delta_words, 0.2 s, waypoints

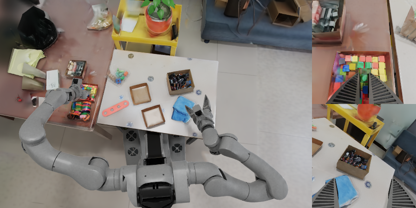R 223 1082 366, -7 61 79, 85 -38 36, 119. L -498 1283 513, 4 90 42, 99 1 -12, 17. Camera 1329, -1 95 31, 100 1 0

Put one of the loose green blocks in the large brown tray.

R open 1 L right 0 tipaway 0 close 5
